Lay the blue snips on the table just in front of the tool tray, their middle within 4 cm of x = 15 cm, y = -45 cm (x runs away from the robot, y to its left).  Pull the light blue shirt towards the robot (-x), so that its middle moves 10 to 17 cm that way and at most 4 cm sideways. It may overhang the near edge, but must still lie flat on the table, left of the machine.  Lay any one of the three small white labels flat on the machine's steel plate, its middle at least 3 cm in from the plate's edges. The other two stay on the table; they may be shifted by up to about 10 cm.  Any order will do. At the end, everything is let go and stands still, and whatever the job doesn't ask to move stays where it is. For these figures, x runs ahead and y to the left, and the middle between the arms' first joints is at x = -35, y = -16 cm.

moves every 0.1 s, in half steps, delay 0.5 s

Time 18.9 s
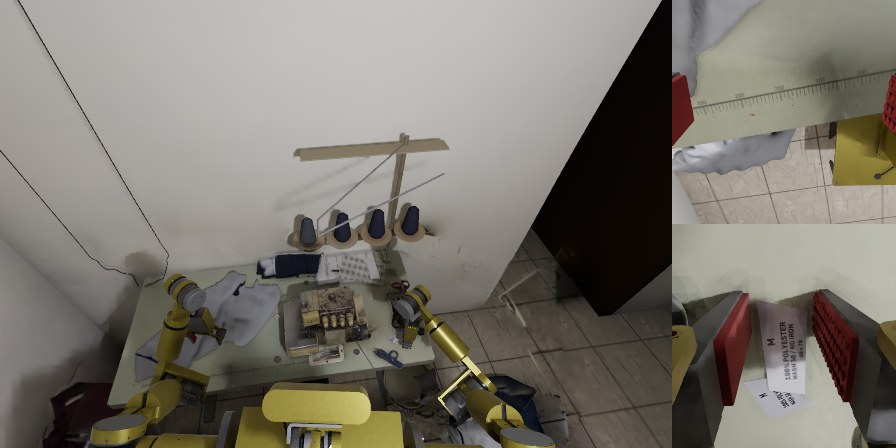C545 R570815400500600500477500403032e605748337 L386778382499600498600501494084e374748340

R500496497
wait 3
R500502500
hold
R500502500500500500495
R500502500500500500495
R500500500500500500495
R500500500500500500492
R500502500500500500495
R500500500500500500492
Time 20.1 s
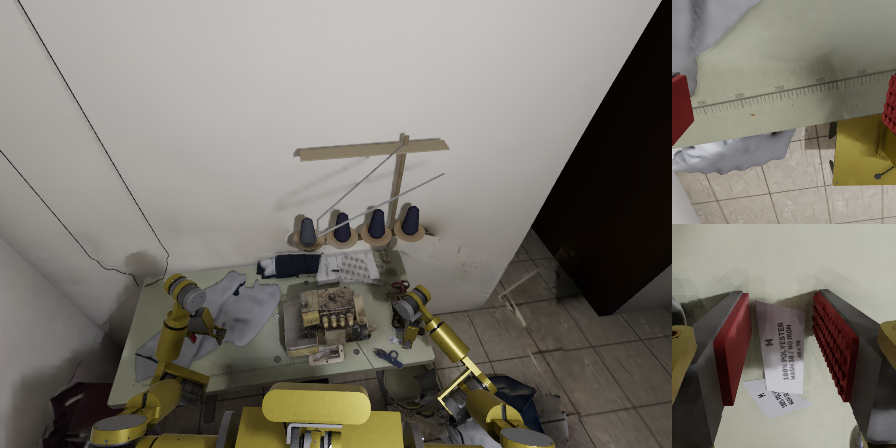C545 R570815400500600500477500403031e605748337 L386778382499600498600501494084e374748340

R500500500500500500492
R500500500500500500495
R501500498500500500495
R500482497500504500506
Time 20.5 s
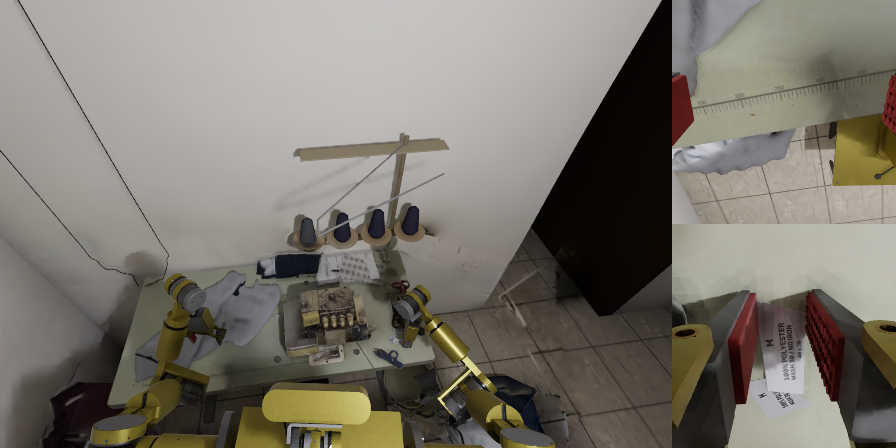C545 R570815400500600500477500403023e605748337 L386778382499600498600501494084e374748340

R501462496500506500500
R501468490500518500500
R503480487500532500500
R503484481500534500500
